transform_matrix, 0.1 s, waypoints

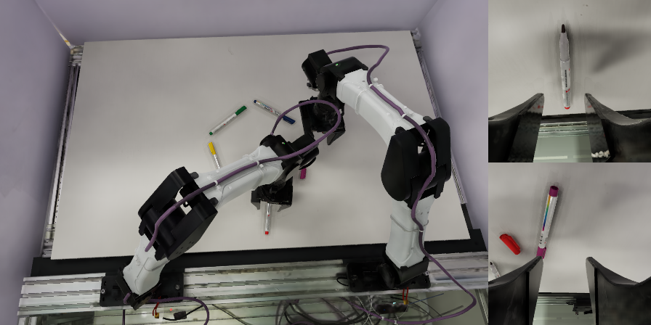R 357 -168 69, -1 0 -100, 6 -100 0, 47. L 191 -21 40, -1 1 -100, -16 -99 -1, 48. Camera -9 60 884, 36 -2 -93, -5 -100 1
right matrix: 0.998 0.059 -0.005 0.357 0.059 -0.998 -0.002 -0.168 -0.005 0.002 -1.000 0.069; gripper: 0.047
left matrix: 0.988 -0.156 -0.007 0.191 -0.156 -0.988 0.011 -0.021 -0.008 -0.009 -1.000 0.040; gripper: 0.048

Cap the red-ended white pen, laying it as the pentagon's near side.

right matrix: 0.998 0.059 -0.013 0.355 0.059 -0.998 -0.003 -0.169 -0.013 0.002 -1.000 0.067; gripper: 0.048
left gripper: 0.047
